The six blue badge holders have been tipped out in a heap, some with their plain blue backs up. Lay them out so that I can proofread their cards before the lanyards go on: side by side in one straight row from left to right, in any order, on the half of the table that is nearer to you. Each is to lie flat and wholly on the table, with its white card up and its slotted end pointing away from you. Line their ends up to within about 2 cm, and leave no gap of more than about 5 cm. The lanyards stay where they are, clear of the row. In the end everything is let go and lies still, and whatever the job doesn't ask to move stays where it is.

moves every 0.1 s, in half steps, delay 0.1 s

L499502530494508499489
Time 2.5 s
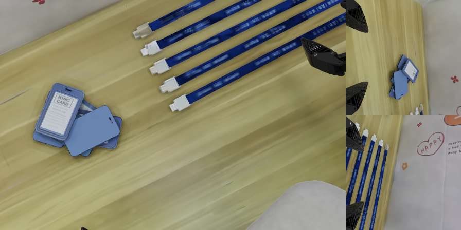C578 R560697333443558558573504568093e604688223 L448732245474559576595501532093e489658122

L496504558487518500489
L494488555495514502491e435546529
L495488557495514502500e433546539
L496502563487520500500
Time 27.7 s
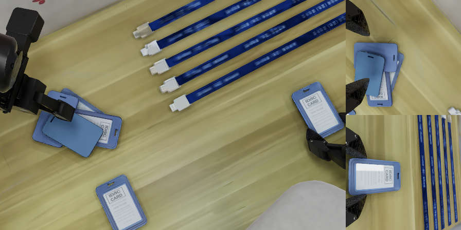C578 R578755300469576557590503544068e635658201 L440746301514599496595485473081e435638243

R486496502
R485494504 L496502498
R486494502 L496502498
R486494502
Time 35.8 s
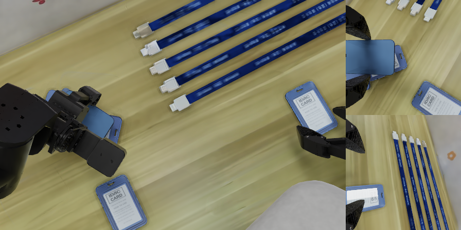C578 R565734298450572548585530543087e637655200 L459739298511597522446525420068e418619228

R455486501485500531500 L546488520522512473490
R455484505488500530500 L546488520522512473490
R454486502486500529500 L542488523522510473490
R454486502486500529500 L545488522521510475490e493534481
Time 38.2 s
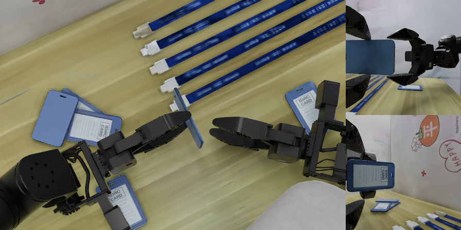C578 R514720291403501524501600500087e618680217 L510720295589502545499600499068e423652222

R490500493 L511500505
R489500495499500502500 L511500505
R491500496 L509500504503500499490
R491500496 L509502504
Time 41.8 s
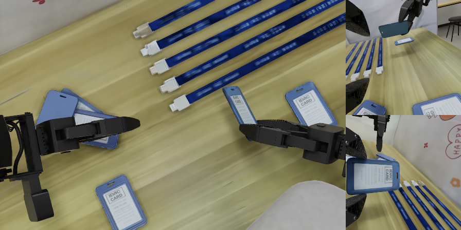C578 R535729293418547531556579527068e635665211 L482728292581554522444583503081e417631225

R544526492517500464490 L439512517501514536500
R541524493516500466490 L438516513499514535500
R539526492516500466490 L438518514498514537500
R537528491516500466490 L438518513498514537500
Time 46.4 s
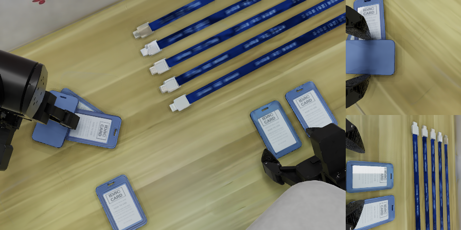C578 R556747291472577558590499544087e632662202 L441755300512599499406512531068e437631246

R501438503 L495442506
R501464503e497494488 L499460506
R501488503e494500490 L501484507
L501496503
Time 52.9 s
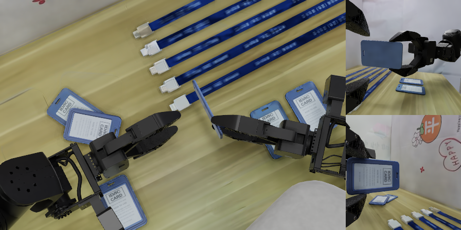C578 R518721293404511524513599506068e626676219 L505722295587513548493599487081e420653214

R530522488517500464490 L461512530469488518500
R527522484517500464490 L468514538471490519500
R527522482516500466490 L474516541470490517500
R526524479516500466490 L472516540470490517500
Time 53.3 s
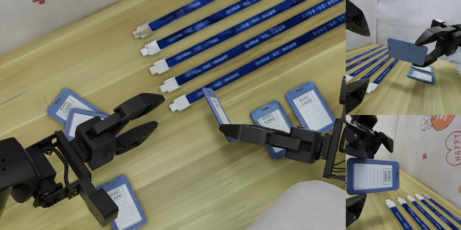C578 R523726292409531527536592518068e630671214 L498725300580534549483592465081e416648213

R523526480516500466490 L468520538471490519500e502490514
R519524478516500466490 L459522529471488519500e498490508
R518524476516500466490 L456516521470486517500
R517526475516498468490 L452516508469488518500
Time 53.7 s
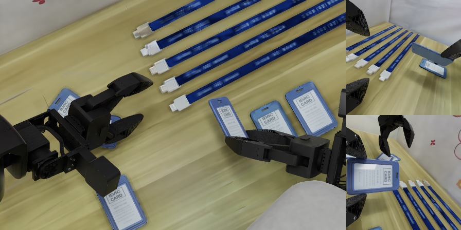C578 R529732288422552533561573530068e632666208 L490731307569558544475576440081e417644216

R514528476516500468490 L452514499471490519500
R512528479516500466490e487496472 L452516488471490519500
R509528478514500467490 L451514483469488518500
R509528482516500468490 L453512477469488518500
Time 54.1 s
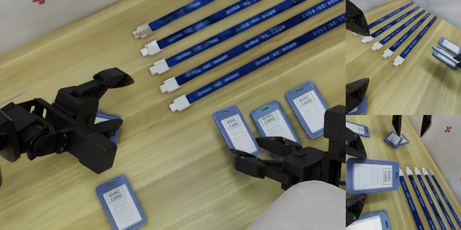C578 R533739285438566541578550538068e631664203 L480736305556576533472555422081e416640218

R507530481516500468490 L455512478469488518500
R504532482516500468490 L456514477469490518500
R500532487516498468490 L458514477469490518500e506496512
R496532489514498471490 L460516481472490517500e508502515
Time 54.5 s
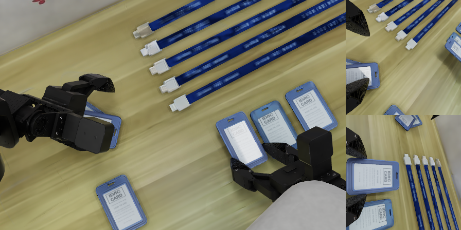C578 R536746283456575550588523542068e628666202 L470739300542589517473530409081e415637220

R495526493511500477490 L470514488478490514500
R495522493510500480490 L476512491481492511500
R495512496505500489490 L484504497490496506500
R495512496 L487510498493498505500
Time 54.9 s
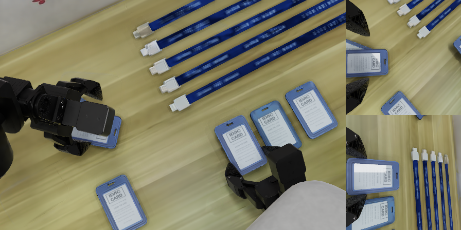C578 R537751282469576557590504544068e624670202 L464742297533594505476513404081e417637223

R500514500501500498490e502506514 L489514495490496506500
R498514499e504508515 L491514496491496505500
R498512499502500496490 L493514497494498504500
R498510499 L493514497494498504500
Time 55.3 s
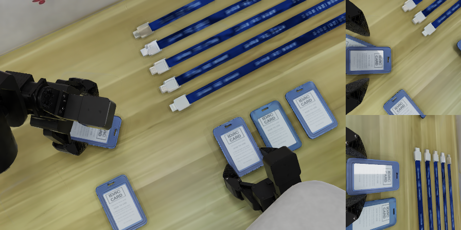C578 R536753282471577557590502544068e624671204 L462744296530596500478507403081e419637225

R498510499 L495512496493498505500
R500508500501500498490 L494510495493498505500
R498508499 L495510496494498504500
R498506499e503504512 L495508497
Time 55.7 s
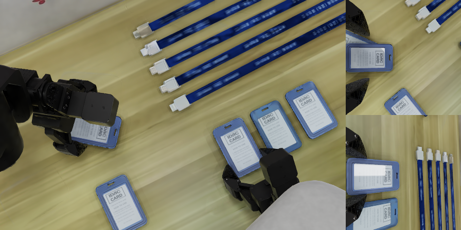C578 R536755282472577558590500544068e623672204 L461746295527596496479502402081e421638227

Re506502512 L496506498
L496504498
hold
hold
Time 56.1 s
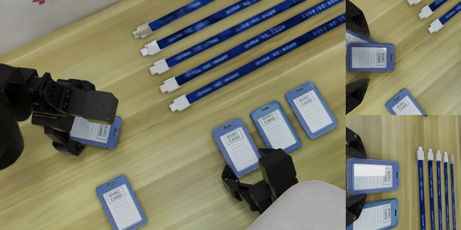C578 R536756282472577558590500544068e624672206 L461747295526596495480501402081e421639228

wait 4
R500500500500500500520 L500522500
R500500500500500500520 L500546500499498502500
R500500500500500500516 L498550499
R500498500500500500508 L500540500
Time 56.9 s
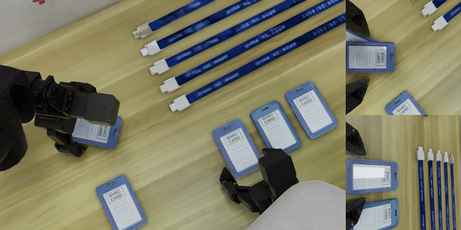C578 R536756282472577558590500543082e624672206 L461753295526597495481500402081e423641229

R500478500 L498522504
R499458502 L499510502
R501470503 L499502502502500501481
R502490501 L499500502502500501481
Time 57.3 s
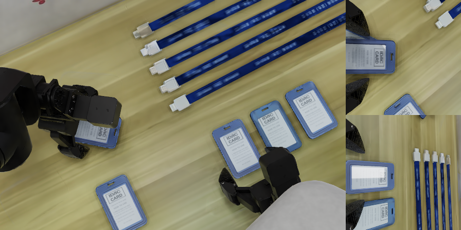C578 R536752282472577558590500544087e625672206 L461757295525597495481500402081e425644230

L499500502500500500485
L499504497500500500493
L498504495500500500494
L498504495500500500494
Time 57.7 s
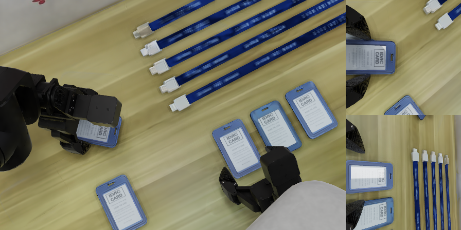C578 R536751282472576558590500544087e625671205 L461756296526597496481501402069e425643230

R498478508 L499492497500500500488
R494460513 L499482497
R490454520 L498478499
R492466516 L498480504
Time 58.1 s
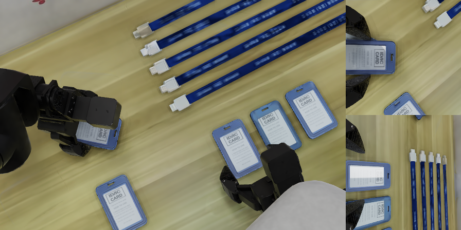C578 R536746283472577557590500544087e625672206 L461755295526597495481500402068e424642229

R488462525 L500464504
R482452533 L499446506
R485462531 L499458511
R492484516 L500480509
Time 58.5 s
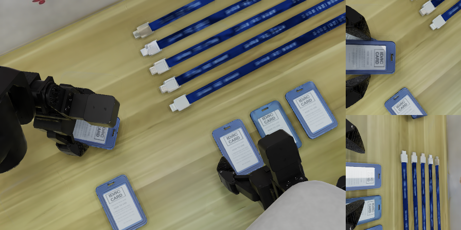C578 R534739287472577557590500544087e622674207 L460749294525597495481500402068e422639228

L500494504
L500496504
L500496504
L499496506
L499496506
